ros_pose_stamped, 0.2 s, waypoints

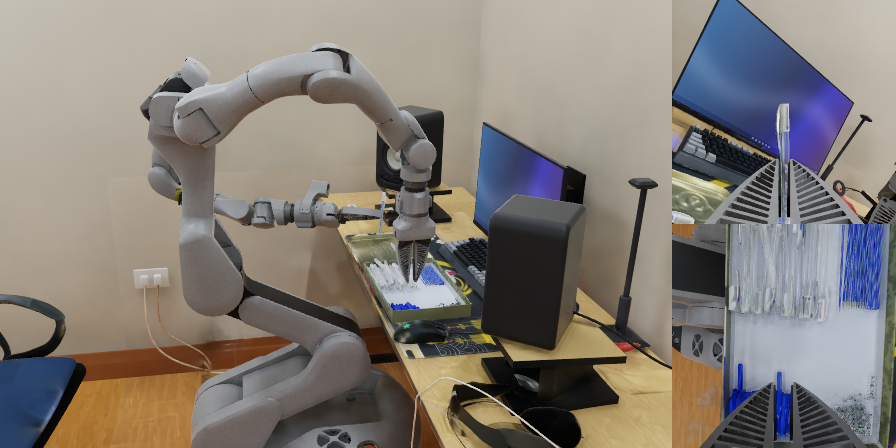R 517 -165 80, 1 5 -100, 100 9 1, 15. L 480 100 157, 95 -31 4, -28 -77 57, 7. Camera 108 -1759 819, 13 93 -34, 99 -13 0
right_pose: {position: {x: 0.5167, y: -0.1649, z: 0.0802}, orientation: {x: -0.674, y: -0.738, z: -0.022, w: 0.014}}
right_gripper: {position: 0.0145}
left_pose: {position: {x: 0.4796, y: 0.0999, z: 0.1575}, orientation: {x: 0.685, y: 0.098, z: 0.646, w: 0.322}}
left_gripper: {position: 0.0071}

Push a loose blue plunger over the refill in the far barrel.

right_pose: {position: {x: 0.5158, y: -0.1740, z: 0.0419}, orientation: {x: -0.672, y: -0.740, z: -0.017, w: 0.011}}
right_gripper: {position: 0.0163}
left_pose: {position: {x: 0.4795, y: 0.0997, z: 0.1576}, orientation: {x: 0.685, y: 0.098, z: 0.646, w: 0.322}}
left_gripper: {position: 0.0011}
